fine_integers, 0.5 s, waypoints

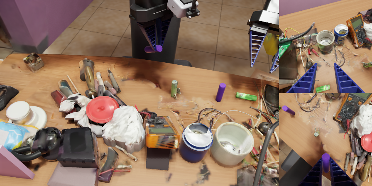R 247 -1 162, 19 15 -97, 62 -78 0, 16. L 304 229 170, 74 -29 -61, -36 -93 0, 38. Camera 674 4 501, -63 -8 -78, -11 99 -1
24743,-149,16165,-28718,-10036,-3602,1616,30423,22881,16994,26328,-4950,12989,3829

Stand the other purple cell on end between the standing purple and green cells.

25918,8171,14804,-23034,-14683,-7131,0,30414,22887,16979,26319,-4960,12992,3948
